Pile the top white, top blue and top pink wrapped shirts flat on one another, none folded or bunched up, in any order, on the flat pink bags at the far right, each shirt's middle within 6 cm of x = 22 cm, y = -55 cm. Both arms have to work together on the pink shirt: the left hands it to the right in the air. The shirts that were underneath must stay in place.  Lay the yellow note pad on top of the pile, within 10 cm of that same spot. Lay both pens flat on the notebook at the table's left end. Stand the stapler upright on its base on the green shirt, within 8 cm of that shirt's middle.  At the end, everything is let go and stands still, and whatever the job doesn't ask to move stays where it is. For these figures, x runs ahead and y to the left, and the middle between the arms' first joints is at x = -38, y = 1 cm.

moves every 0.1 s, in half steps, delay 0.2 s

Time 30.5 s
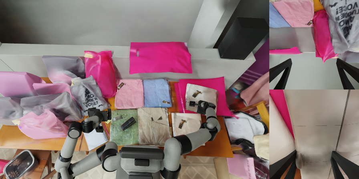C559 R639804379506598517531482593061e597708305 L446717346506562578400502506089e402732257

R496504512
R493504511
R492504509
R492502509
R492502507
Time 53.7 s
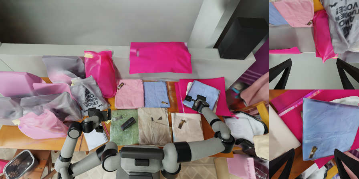C559 R624775379521590538542457580078e602686285 L446717346506562578400502506089e402732257

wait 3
Le500500500
L499500504e499500503
L498500507499500496500e498500507
L498500511498500494500e497500510
L497498516498500494500e496500512
L497498522499498492500e495500516
L496496527499498490500e494500519
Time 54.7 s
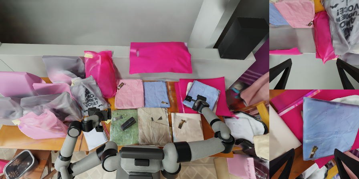C559 R624775379521590538543457580078e602686285 L446719347507564577400504506089e402732258

L499496528498498488500e493498522
L498496530496498489500e493496523
L498496532495500487500e493496528
L498498537495500487500e493496530
L498498539495498487500e493494530
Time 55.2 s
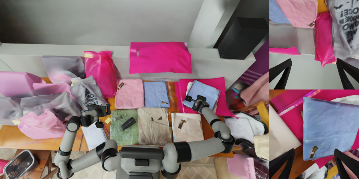C559 R624775379521590538543457580078e602686285 L445720353512566574401513504089e401732263

L501498540495498485500e492492532
L504500541493498486500e493492534
L504500543493498486500e493490536
L505500545494498487500e493486536
L507504544492498488500e493484536
